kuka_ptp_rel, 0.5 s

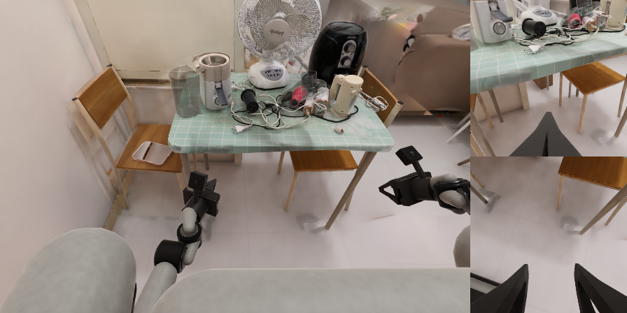R joints 26 48 30 -124 22 51 -38, 465 -390 84, 60 21 -77, 33 -94 0, 41. L joints 32 22 -6 -117 5 -4 -14, 497 119 70, 91 -39 -13, -39 -92 0, 0. Torso joints 696. Base. Camera 63 59 632, 70 0 -72, -1 -100 0

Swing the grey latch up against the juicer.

R: GRIP(40.4)
SET_base({forward 25.8, left 1.2, turn_left 0.00})
